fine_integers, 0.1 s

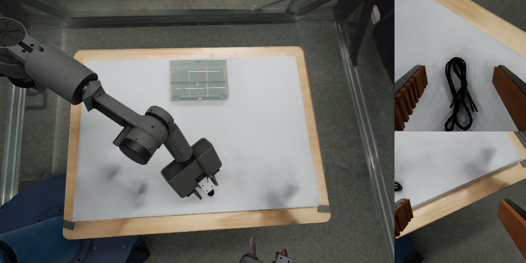R 495 -241 160, 43 38 -82, 66 -75 0, 67. L 441 -68 40, 14 -59 -79, -98 -22 -1, 51. Camera 389 -33 727, 15 18 -97, 89 -45 5
49482,-24065,16004,-26269,-9925,-8237,6702,44118,-6802,4007,20628,-16581,7070,5087

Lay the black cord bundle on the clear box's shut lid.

49495,-24057,16001,-26276,-9920,-8239,6800,44115,-7013,3521,20614,-16589,7072,4530
